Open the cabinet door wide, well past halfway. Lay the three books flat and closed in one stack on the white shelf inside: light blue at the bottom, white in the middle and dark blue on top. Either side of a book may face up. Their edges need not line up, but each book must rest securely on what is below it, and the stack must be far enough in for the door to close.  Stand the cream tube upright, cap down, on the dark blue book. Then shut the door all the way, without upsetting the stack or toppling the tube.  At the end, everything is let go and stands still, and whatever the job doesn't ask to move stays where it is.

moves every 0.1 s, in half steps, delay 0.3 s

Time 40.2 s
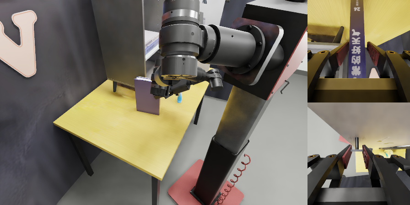C541 R598577541483594470413500550029e665550576 L505675465421557523472500404035e510598411

L500500500500500500466
L500476500
L500452500
L516426504504496493490
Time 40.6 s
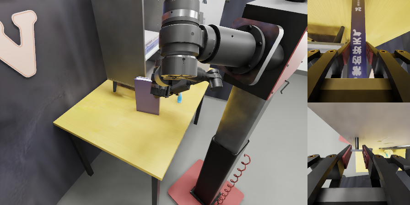C541 R598577541483594470413500550029e665550576 L505675465421557523472500404035e509597412

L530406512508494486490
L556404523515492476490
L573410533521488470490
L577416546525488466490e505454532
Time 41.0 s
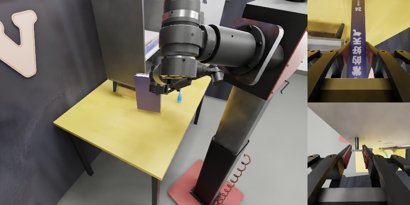C541 R598577541483594470413500550029e665550576 L508663465423561521474502403035e507593414

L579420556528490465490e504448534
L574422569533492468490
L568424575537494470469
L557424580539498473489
